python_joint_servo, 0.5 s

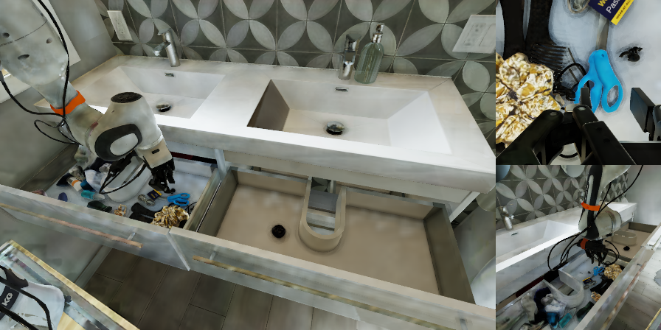R joints 14 30 -6 -142 19 172 61, 450 33 -176, 0 0 -100, 94 35 -1, 41. Camera 125 -499 450, 60 37 -71, 48 -88 -6
arm.servo_j([0.245, 0.522, -0.100, -2.478, 0.324, 3.002, 1.064])
arm.gripper.move(0.041)

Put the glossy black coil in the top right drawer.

arm.servo_j([0.202, 0.689, -0.005, -2.434, 0.311, 3.141, 1.038])
arm.gripper.move(0.034)
